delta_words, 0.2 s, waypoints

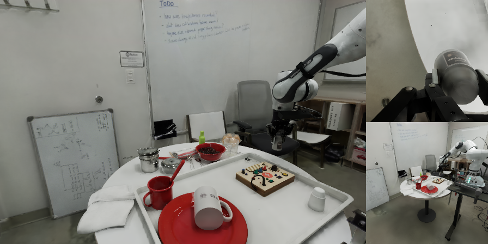R 474 338 848, 0 100 2, -100 0 -4, 40. Camera 445, -1 26 97, 100 3 0

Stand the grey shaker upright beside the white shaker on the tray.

R left 2 up 10 near 14 tipnear 1 cw 1 close 40
